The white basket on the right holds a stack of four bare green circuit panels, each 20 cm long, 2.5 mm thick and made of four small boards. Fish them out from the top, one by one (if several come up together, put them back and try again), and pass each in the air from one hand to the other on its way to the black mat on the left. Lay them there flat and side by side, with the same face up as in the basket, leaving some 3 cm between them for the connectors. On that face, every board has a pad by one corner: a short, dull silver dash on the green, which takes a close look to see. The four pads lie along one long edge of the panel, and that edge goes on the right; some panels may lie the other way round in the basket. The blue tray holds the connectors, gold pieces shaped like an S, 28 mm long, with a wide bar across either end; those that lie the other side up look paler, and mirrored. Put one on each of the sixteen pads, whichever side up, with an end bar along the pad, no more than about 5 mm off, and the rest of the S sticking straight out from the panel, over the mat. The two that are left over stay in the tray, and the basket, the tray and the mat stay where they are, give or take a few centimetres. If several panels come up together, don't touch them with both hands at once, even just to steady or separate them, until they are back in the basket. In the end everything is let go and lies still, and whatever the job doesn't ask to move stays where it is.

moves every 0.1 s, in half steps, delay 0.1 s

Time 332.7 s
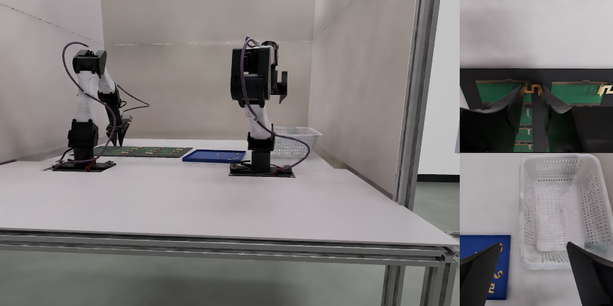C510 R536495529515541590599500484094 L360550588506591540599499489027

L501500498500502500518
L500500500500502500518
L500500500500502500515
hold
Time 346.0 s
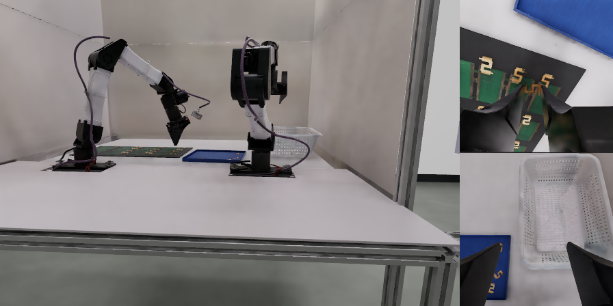C510 R536495529515541590599500484094 L439542546536593505526495403027

L427472540510460491500
L423472543511460493500
L421474544511460493500
L424476541511462493500
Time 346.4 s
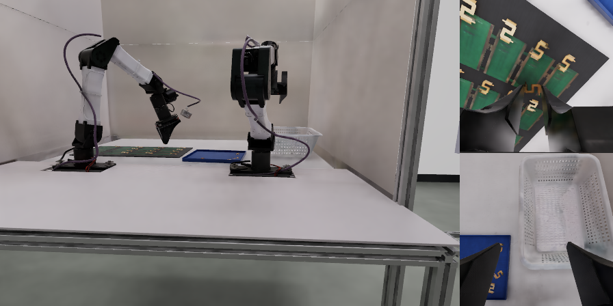C510 R536495529515541590599500484094 L427541550534593512543496410027

L420478542511460493500
L418476541511460493500
L424476541510462495500
L420478542510460495500
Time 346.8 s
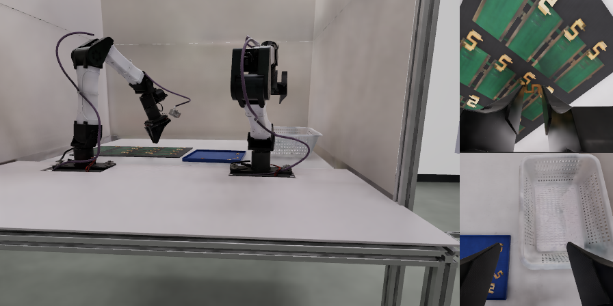C510 R536495529515541590599500484094 L415541555532593519559496419027

L416480540510460495500
L418482535510462495500
L415480536512460496500
L416480538511460498500
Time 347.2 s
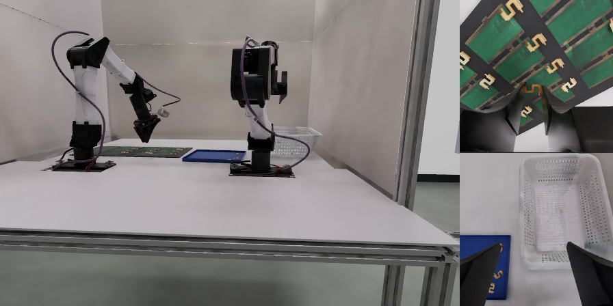C510 R536495529515541590599500484094 L402541559527593524573496432027

L421480538511462498500
L415482538511462498500
L412484539511460498500
L416484538511462498500
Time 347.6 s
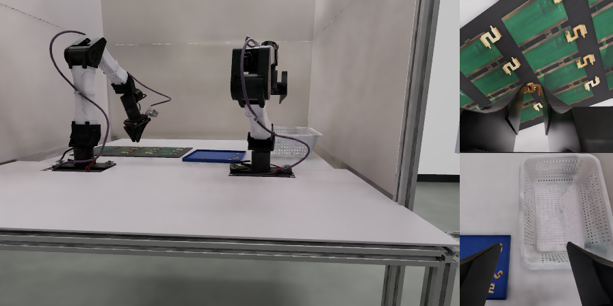C510 R536495529515541590599500484094 L390541563523593529584497446027

L414490540511462500500
L413494541511462500500
L417498543510462501500
L419502543510464501500
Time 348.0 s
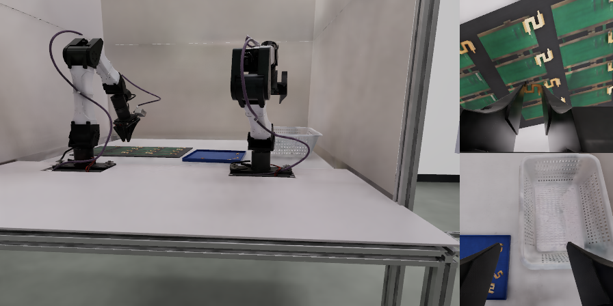C510 R536495529515541590599500484094 L378542566517593533592497462027

L429500545510468501500
L439496546513472500500
L445492546515476501500
L455488543515478501500
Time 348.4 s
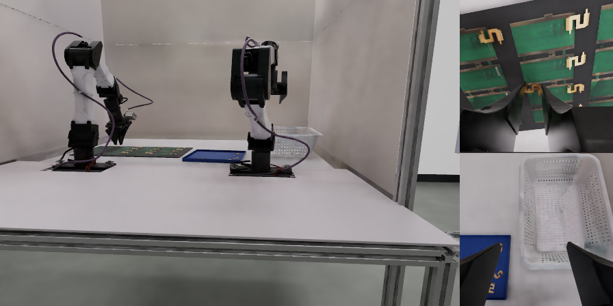C510 R536495529515541590599500484094 L368545568512593534597497475027

L463486538514484503500
L468484537512484502500
L468484535512486502500
L466484535512486502500
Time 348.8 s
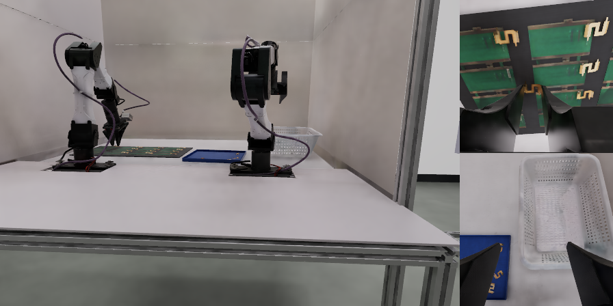C510 R536495529515541590599500484094 L365546570510593535598497481027

L465484532512486502500
L468486531512486502500
L472484532512488502500
L476482532512490502500
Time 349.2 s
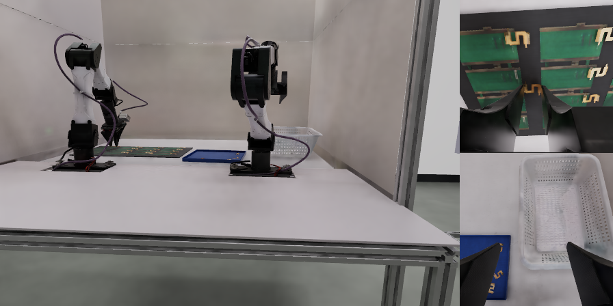C510 R536495529515541590599500484094 L362547570508593535599497485027

L479480529512492502500
L482478528514492503500
L482480526512492502500
L484480526512494502500
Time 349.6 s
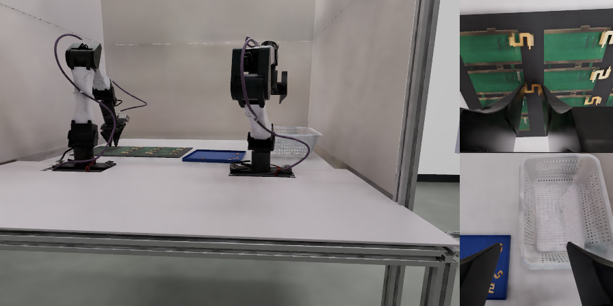C510 R536495529515541590599500484094 L361548571508593535599497486027

L483480524512494502500
L486480523512494502500
L490484518510496501500
L496486511506498500500
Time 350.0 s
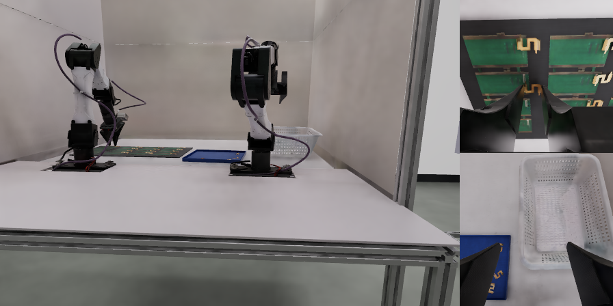C510 R536495529515541590599500484094 L360547573506592538599498488027

L500490506
L501490504
L500494500
L501494498
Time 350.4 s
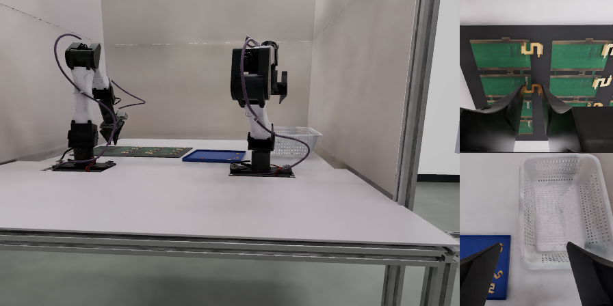C510 R536495529515541590599500484094 L359546574506591540599498489027

L501496498
L501496498
L503496499
hold
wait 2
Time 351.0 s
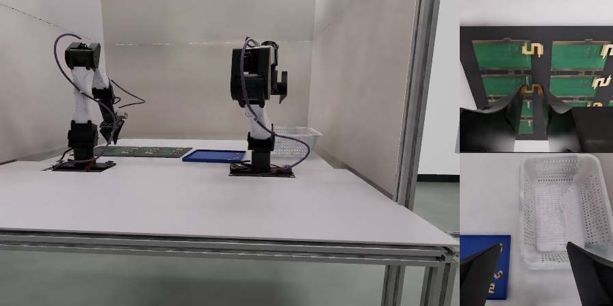C510 R536495529515541590599500484094 L359545574506591541599499489027

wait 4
L501504498
L503506499
L502512501500504500500
L502516501
L502522501500506500500
L501528503500508500500
L502530501498508499500
L503534499498508499500
L504536495496508499500
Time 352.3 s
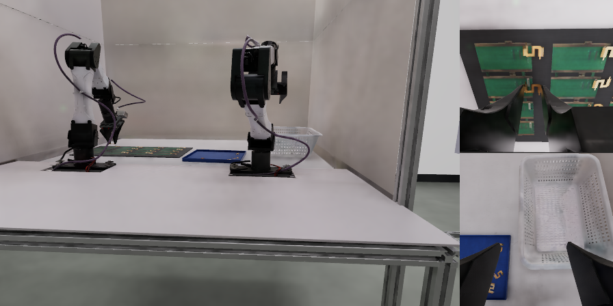C510 R536495529515541590599500484094 L359545575506590542599499488027

L505536493494506498500
L506536489494506498500
L505538487492506497500
L505538487492506499500
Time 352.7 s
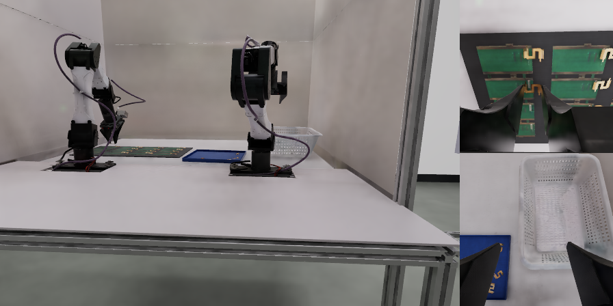C510 R536495529515541590599500484094 L359545576506590543599500488027

L505538487492506499500
L505534487492504499500
L503524491494502498500
L503510497
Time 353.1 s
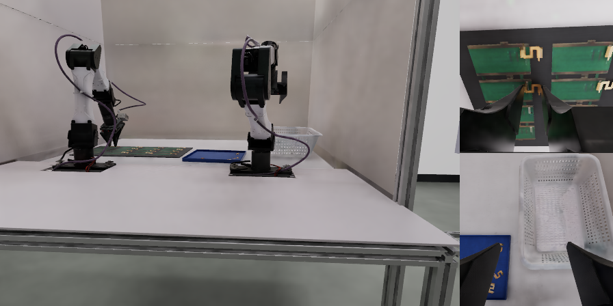C510 R536495529515541590599500484094 L359549575507591540599499486027

hold
hold
hold
hold
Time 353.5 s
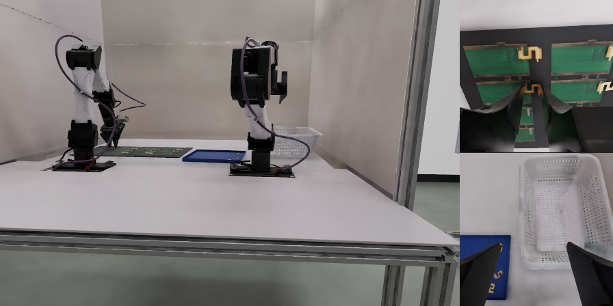C510 R536495529515541590599500484094 L359549575507591540599499485027

hold
L501500498500500500518
L501500498500500500518
L501500498500500500515
hold
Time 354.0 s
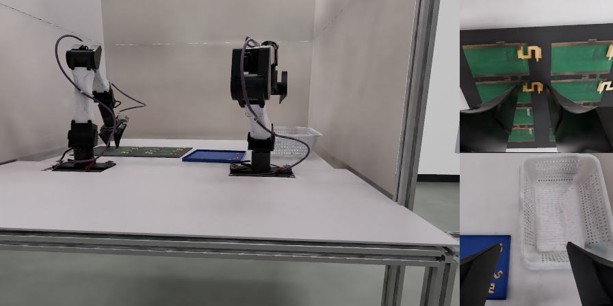C510 R536495529515541590599500484094 L359550575507591540599498485043

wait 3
L499484502
L499470502
L499464502
L499460502
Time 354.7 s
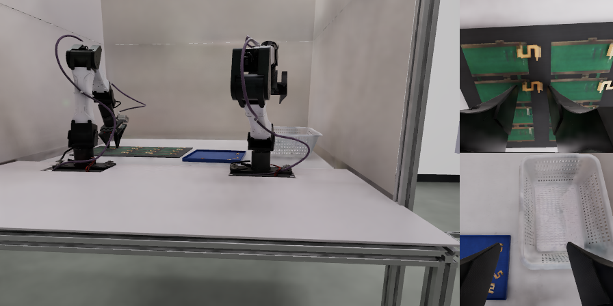C510 R536495529515541590599500484094 L360550574508592539599498485044

L501446509
L503436510506502502500
L526434499506510500494
L550438484506520500494
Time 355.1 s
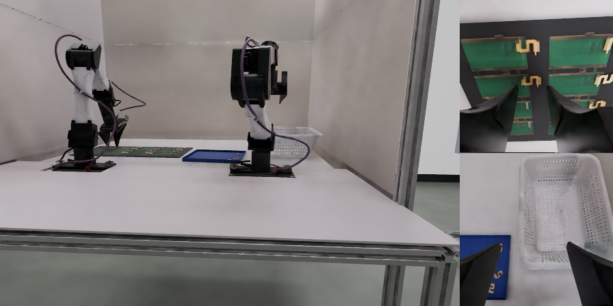C510 R536495529515541590599500484094 L360547573508592538599498485043

L573452468506528502494
L589466457504534501500
L589484447500534500500
L585490445498532499500
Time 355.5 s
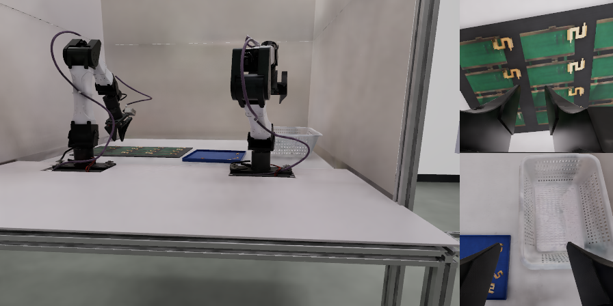C510 R536495529515541590599500484094 L370541570512591540596499473037

L582490448498532499500
L582486448500532500500
L582486448500532500500
L582488448500532500500
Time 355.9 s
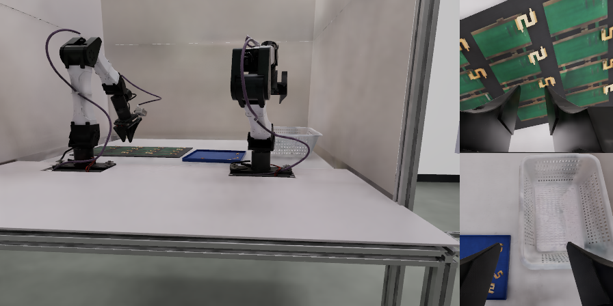C510 R536495529515541590599500484094 L383541563519591536590498457037

L580488448500530500500
L580490448499530502500
L581492446499530502500
L577492449499528502500
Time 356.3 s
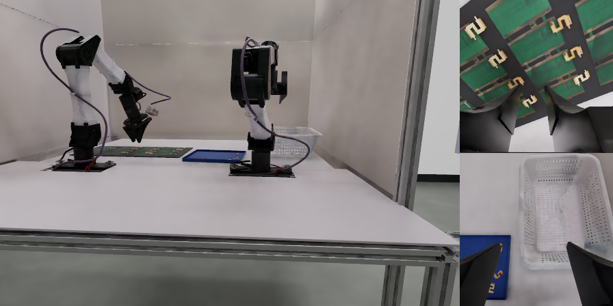C510 R536495529515541590599500484094 L396540555526591532581498441037

L574494448499526502500
L571492449499524502500
L571492449499524502500
L570492451499524502500
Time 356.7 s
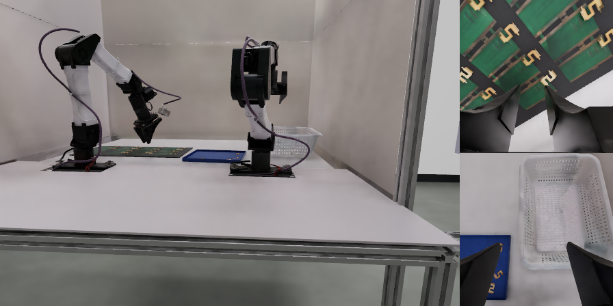C510 R536495529515541590599500484094 L410540548532591527568498427037

L570492451501522503500
L572492453501522503500
L573494456501522503500
L575494461503522503500
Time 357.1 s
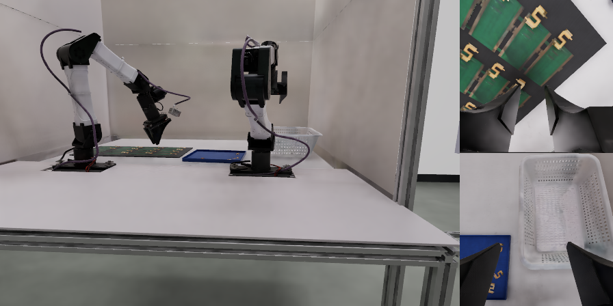C510 R536495529515541590599500484094 L422540539536591520555497416037

L577494468503522503500
L582490472504522501500
L585486475506522500500
L586488473506522500500
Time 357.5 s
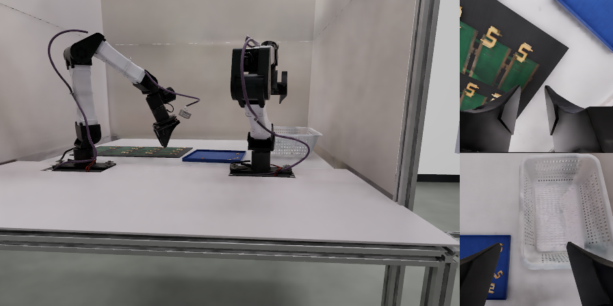C510 R536495529515541590599500484094 L433541531538592513541496409037

L588488472506522500500
L588490472506522500500
L588490472505522498500
L589492470505524498500
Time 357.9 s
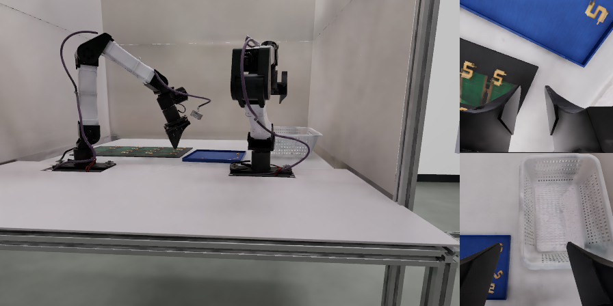C510 R536495529515541590599500484094 L445542524539592507526496403037

L590494468505524498500
L592496467505526498500
L585500469505526498500
L575502474505524498500
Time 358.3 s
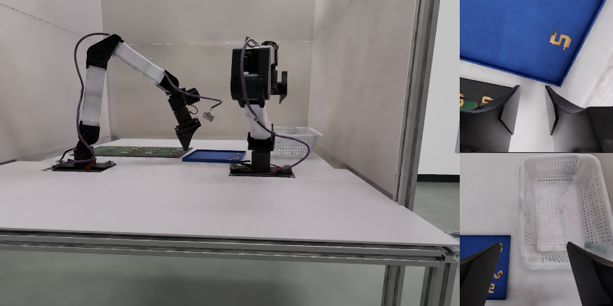C510 R536495529515541590599500484094 L458543518539592502513496401037

L565502478505522498500
L557500484503518497500
L551496486504516495500
L542494489502512494500
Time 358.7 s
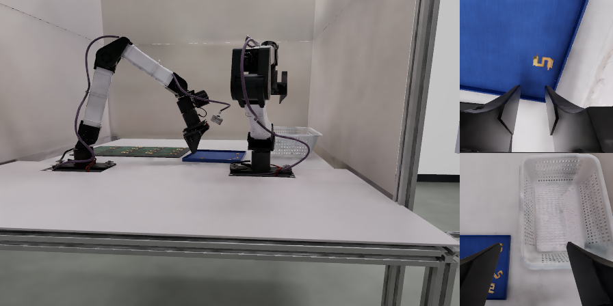C510 R536495529515541590599500484094 L465545514538592499503497400037

L538494490502510494500
L535494491502510494500
L537494492502510494500
L537494492502510494500
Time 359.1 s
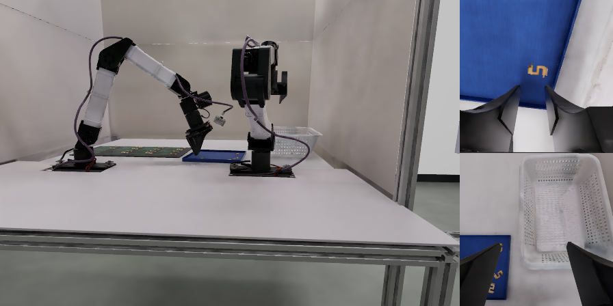C510 R536495529515541590599500484094 L468546512539592497499497400037

L539492492502510494500
L536492494502508494500
L530490494501506496500
L525490496501504496500
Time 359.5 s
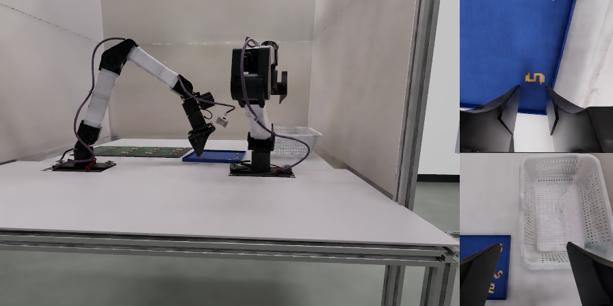C510 R536495529515541590599500484094 L470547511539592496496497400037

L522488499
L518490498
L517490500
L517490500
